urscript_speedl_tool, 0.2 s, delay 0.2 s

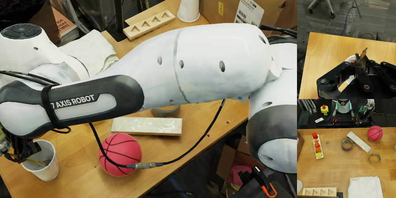R -308 722 322, -25 93 -28, -69 4 72, 7. Camera 876, 0 83 56, 100 0 0

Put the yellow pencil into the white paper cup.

speedl(in_tool([-0.001, 0.000, 0.001, 0.03, -0.01, 0.01]), a=5)
rq_move(111)
